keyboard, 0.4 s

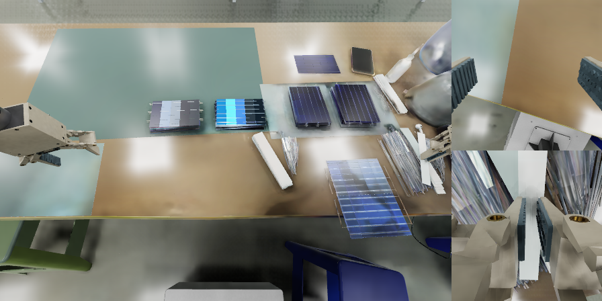R 600 510 256, 1 100 0, 94 -1 -35, 9. L -337 408 199, -6 98 16, 94 0 34, 76. Base. Head 0 62. Camera 542, 0 88 47, 100 -1 0

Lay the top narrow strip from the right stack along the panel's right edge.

R> f3 x1
